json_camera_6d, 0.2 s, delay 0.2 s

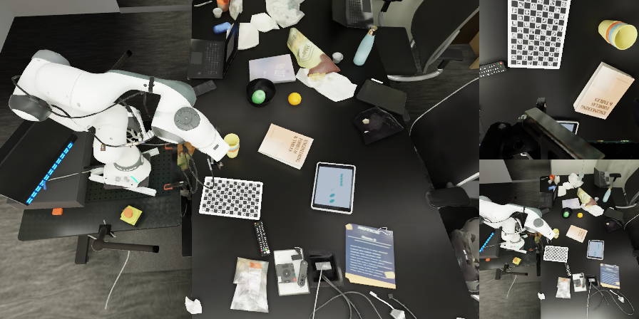R -73 -22 1163, 21 26 94, -2 -96 27, 88. Camera 1495, 0 -46 -89
{"arm": {"position": [-0.073, -0.022, 1.163], "rotation": [-0.978, 0.076, 0.194, -0.021, -0.962, 0.272], "gripper": 0.088}}

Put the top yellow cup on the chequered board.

{"arm": {"position": [-0.065, -0.047, 1.229], "rotation": [-0.983, 0.088, 0.159, -0.036, -0.952, 0.304], "gripper": 0.088}}
